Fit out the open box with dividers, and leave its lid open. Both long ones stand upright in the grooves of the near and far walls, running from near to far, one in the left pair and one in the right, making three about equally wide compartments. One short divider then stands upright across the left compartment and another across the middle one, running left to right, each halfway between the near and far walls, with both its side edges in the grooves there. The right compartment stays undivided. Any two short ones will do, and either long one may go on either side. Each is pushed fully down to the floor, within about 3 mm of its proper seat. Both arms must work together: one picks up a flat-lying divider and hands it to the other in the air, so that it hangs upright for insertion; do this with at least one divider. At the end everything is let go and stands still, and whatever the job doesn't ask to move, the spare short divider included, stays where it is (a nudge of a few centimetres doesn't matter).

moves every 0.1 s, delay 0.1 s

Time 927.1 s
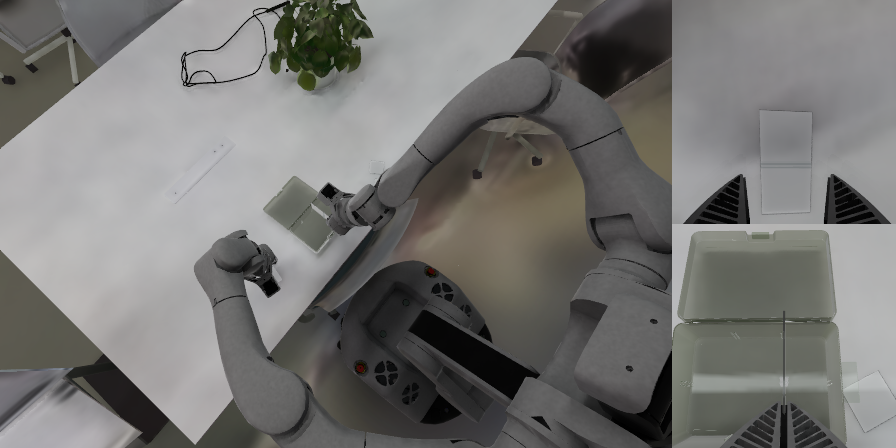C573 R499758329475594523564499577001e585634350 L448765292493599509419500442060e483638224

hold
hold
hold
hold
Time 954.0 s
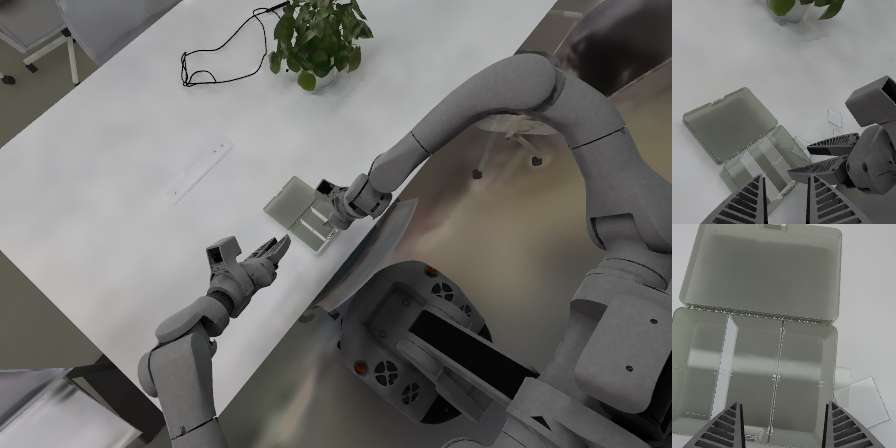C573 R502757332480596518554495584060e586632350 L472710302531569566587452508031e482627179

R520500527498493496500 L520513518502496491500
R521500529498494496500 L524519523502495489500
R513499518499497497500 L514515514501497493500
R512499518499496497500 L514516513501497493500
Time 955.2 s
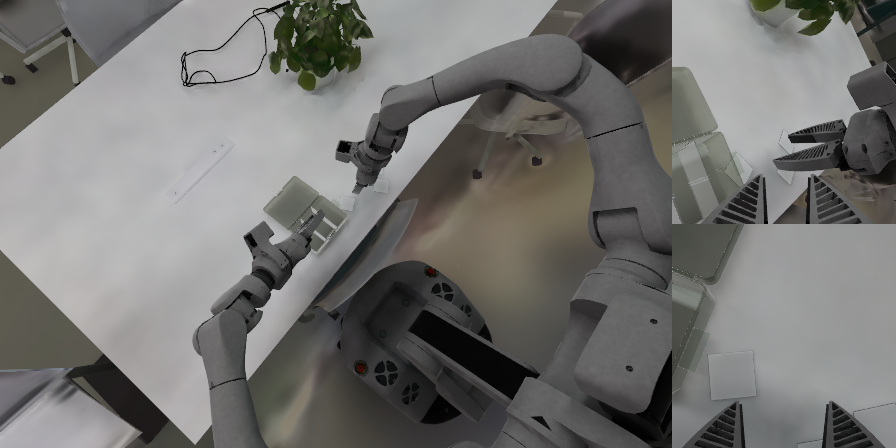C573 R522758360491599509531494595061e598632356 L493724323543551575563424516031e480643190

R518501522498494497500 L519517519501496490500
R523502527498494496500e507509503 L524522522501496488500
R514502515498497497500e505509502 L515516513500498493500
R514503514497497497500 L516515514500498492500
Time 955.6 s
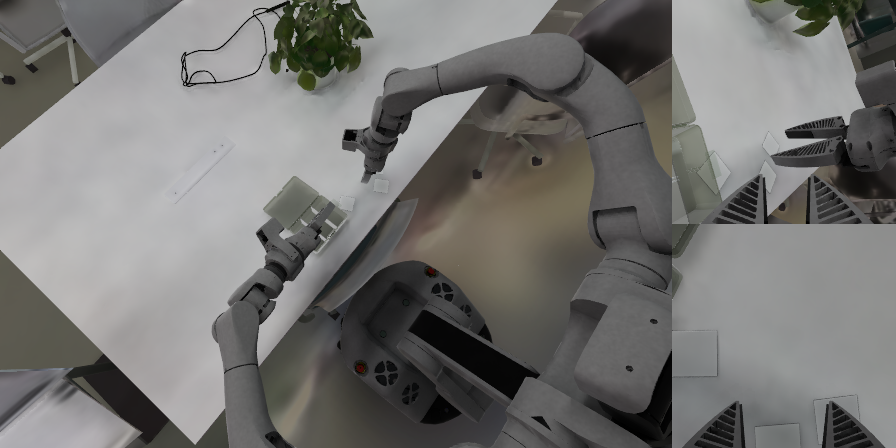C573 R529758369495600507523494597061e600633357 L500729330546544577552416517031e480649195

R517502520497494497500 L519515520501497489500
R519501523498494497500 L524520520500497488500
R514502515498497498500 L517514513500498492500e505522512
R508505508499498499500 L513512511500499494500e506520510
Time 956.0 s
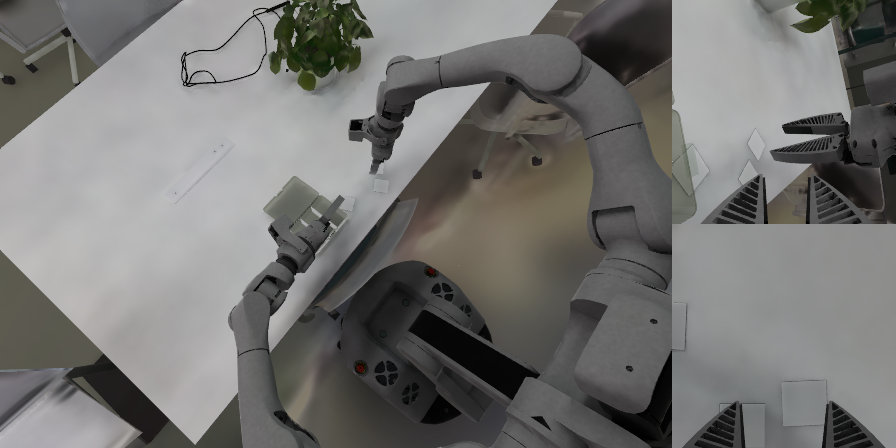C573 R535758377498600504516497599061e601635357 L507733338549537579540410518031e481656202

R506508506 L514515509499499494500
R504509504499499499500 L515515508499499494500
R503508504 L511509508500499495500
R502507502499499499500 L508507507501499496500
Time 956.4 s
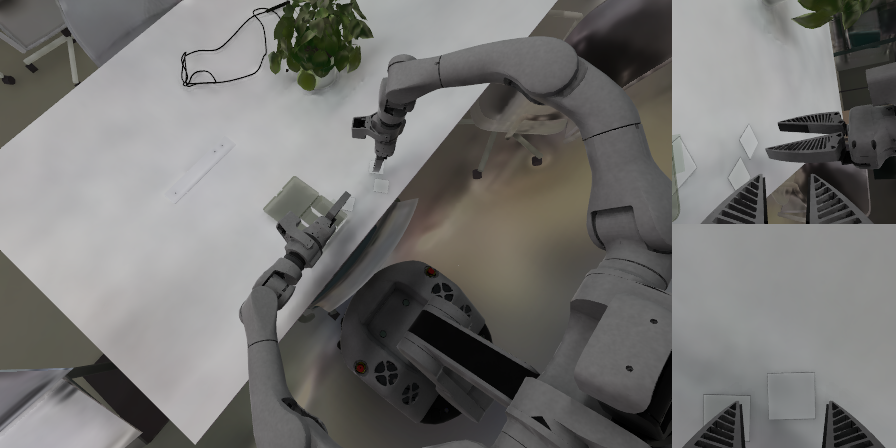C573 R538761380499600503514498599061e601636357 L512737341550534579533407519031e483662206

R501505501 L506506506501499496500
R500504501 L504506504500499497500
R500504501500499500500 L504505503
R501504501 L504505503500500498500
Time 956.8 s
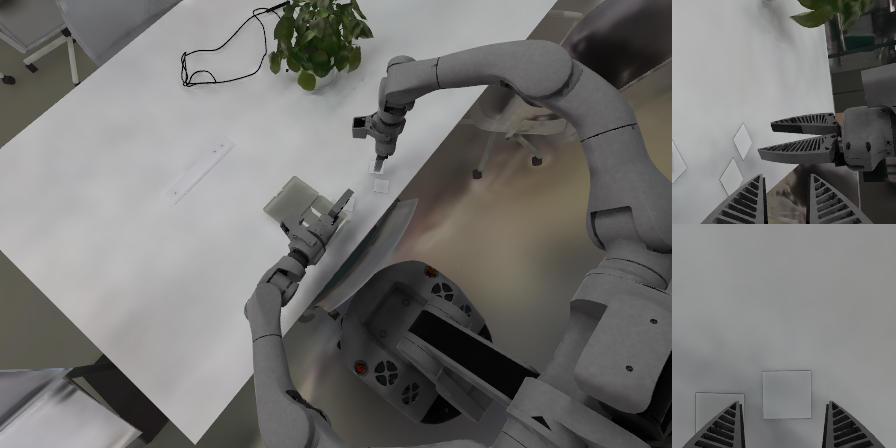C573 R539763381500600502513498599061e600637357 L514738344551531580529406518031e484664209

R500503501 L503506503500499497500
R500503501500499500500 L505506502
R500503500 L505505501
R499502499 L502504500
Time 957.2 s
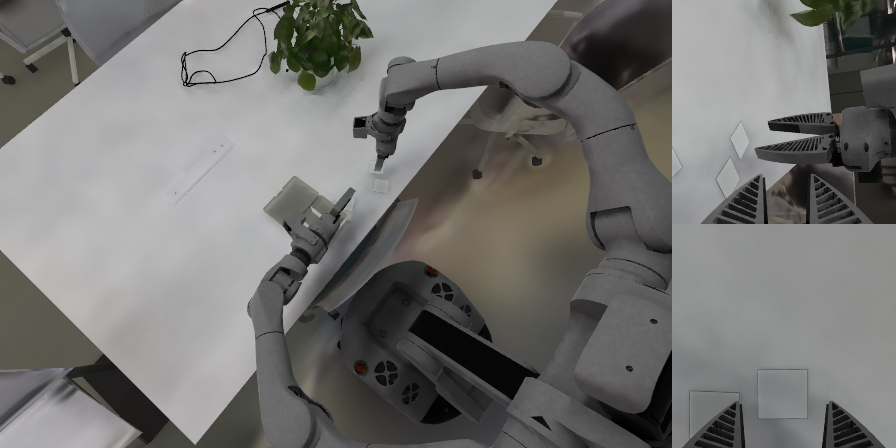C573 R539763382500600502512498599061e600638357 L515739345552530580527405518031e484666210

L499504500
L499503500
L500503500
L500503499
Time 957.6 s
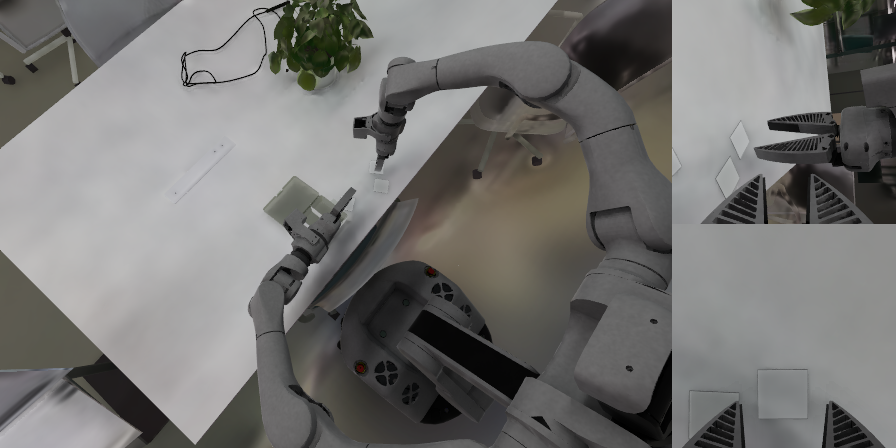C573 R539764382500600502512498599061e600638357 L515740345552530580526405518031e485666210

hold
hold
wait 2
R500494500
R500489500
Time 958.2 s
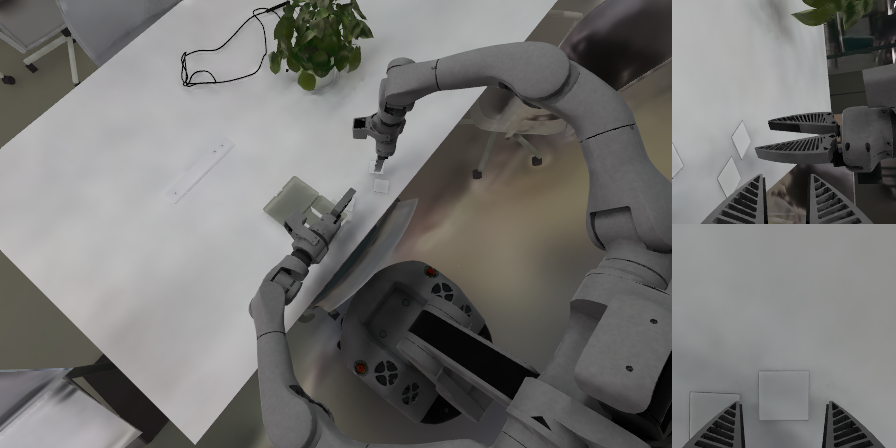C573 R539764382500600502512498599061e600638357 L516740345551530581526405518031e485666210

R501499500499500500495
R501512500499500500495
R501517500500500500492
R501515499500500500495
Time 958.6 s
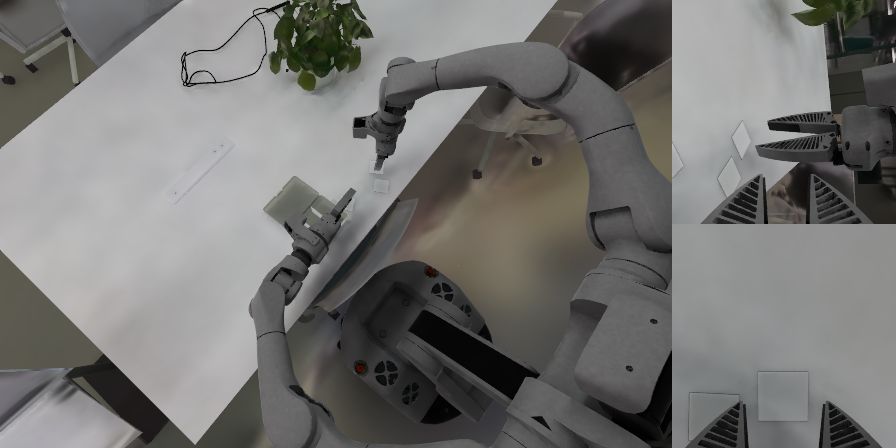C573 R539765382500600501512499599054e600638357 L516740345551530581526405518031e485666210

R500509500
R500507501
R499507501
R500507500
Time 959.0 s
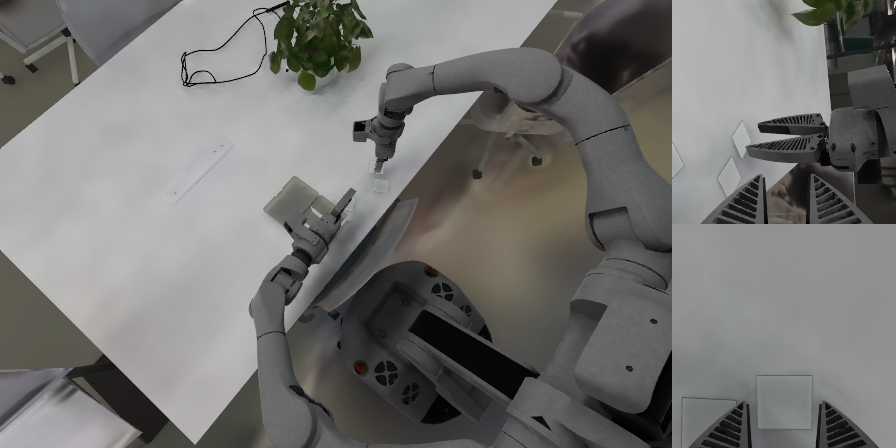C573 R539769382500600501512499599050e599641356 L516740345551530581526405518031e485666210

R500506500
R499505501
R499505501
R500505499
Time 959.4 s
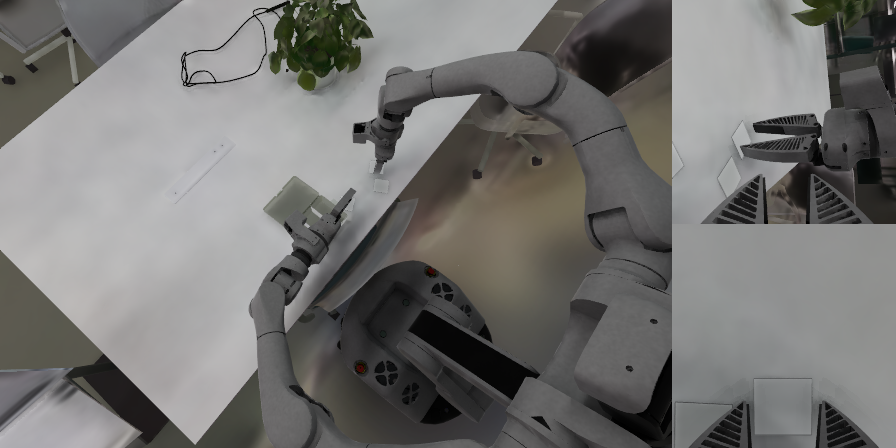C573 R539771382500600501512499599050e599642356 L516740345551530581526405518031e485666210

R500503499
hold
hold
hold
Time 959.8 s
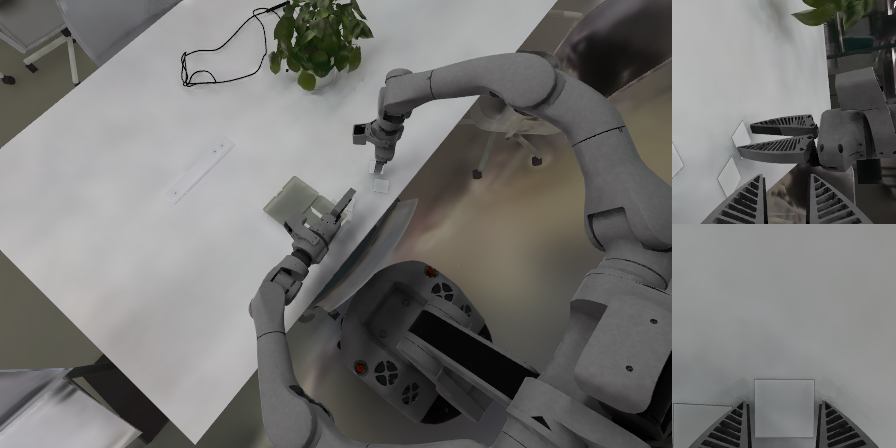C573 R539772382500600501512499599050e599643356 L516740345551530581526405518031e485666210

R498502501
R498504501
R499504499
R499503499
R499502499
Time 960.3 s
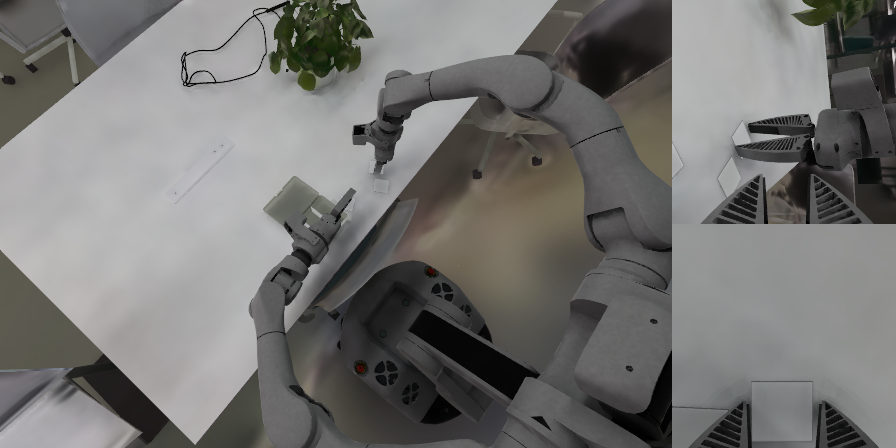C573 R539774382500600502512498599050e598644356 L516740345551530581526405518031e485666210

R499502499
R499502499
R498502499
R498502499
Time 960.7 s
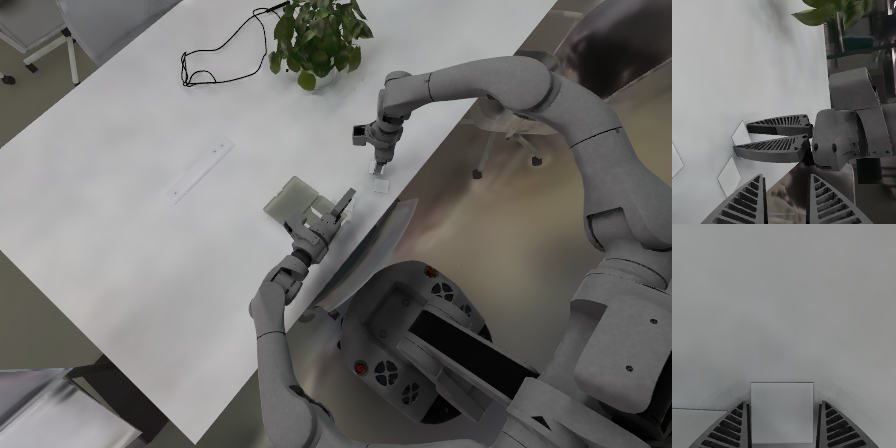C573 R539774382500600501512499599050e598644356 L516740345551530581526405518031e485666210

R498502499
R498502499
R498502499
R498502499
R498502499
R498502499
R498502499
R498502499
R498502499
R498502499
R498502499
R498502499
R498502499500500500495
R498502499500500500495
R498502500500500500495
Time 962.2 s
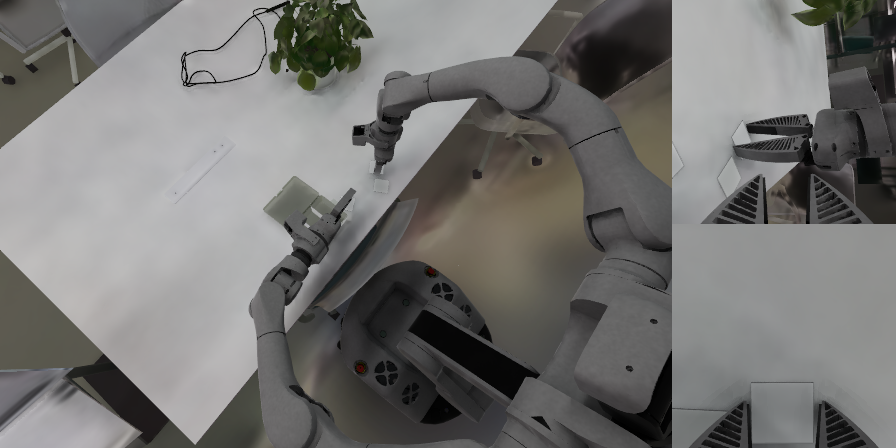C573 R539774382501600501512499599048e598645356 L516740345551530581526405518031e485666210

R499499500500500500494
R499499499500500500494
R499499499500500501494
R500499499500500501495
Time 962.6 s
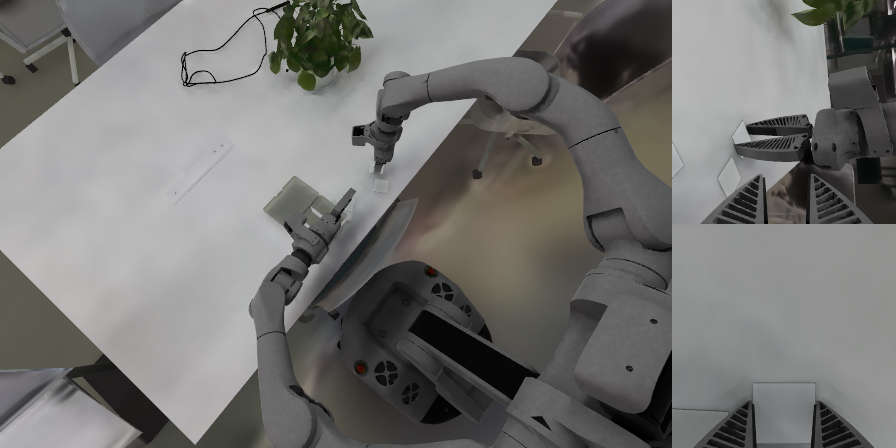C573 R539774382501600501512499599043e597645356 L516740345551530581526405518031e485666210

R500499499500500500495
R500499499500500500507
hold
hold
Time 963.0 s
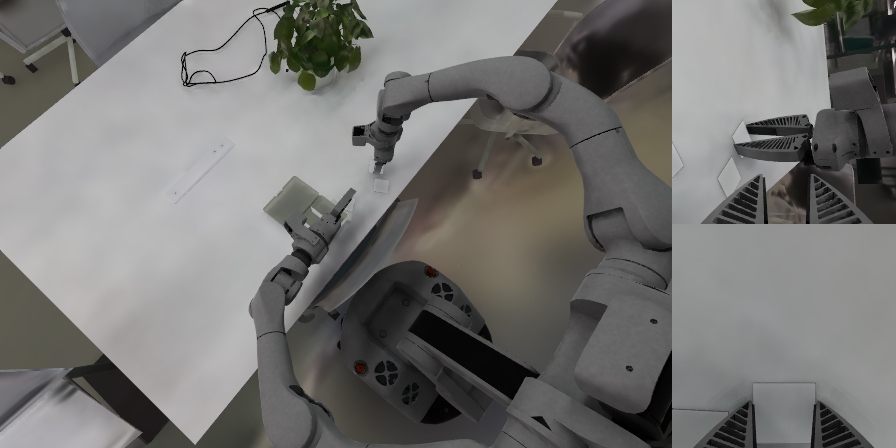C573 R539774382500600502511498599042e598644356 L516740345551530581526405518031e485666210

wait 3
R500501500
hold
R500502500
R500503500
R500502500
hold
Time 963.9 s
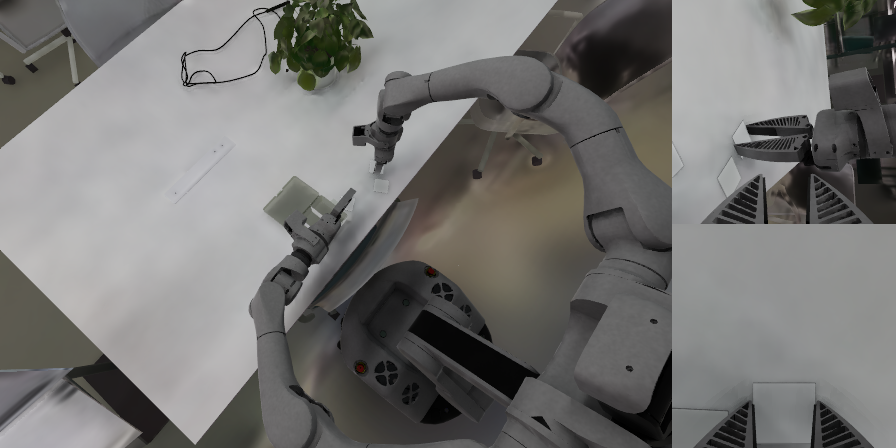C573 R539774382500600502512498599042e598644356 L516740345551530581526405518031e485666210

R499487499
R499472499
R500466501
R499465500500498501500
